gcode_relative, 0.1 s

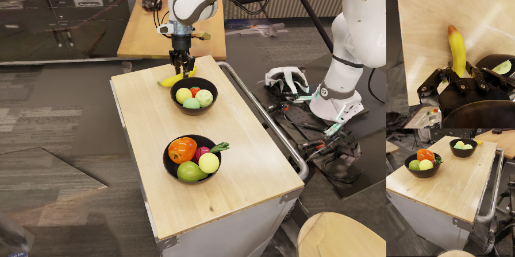R 547 -276 24, 13 29 -95, -29 92 25, 47. Camera 843 557 728, -25 -60 -76, -92 38 0

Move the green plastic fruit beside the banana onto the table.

G91 G1 X-0.4 Y-0.5 Z14.1 A-0.2 B0.0 C0.3 S50.3
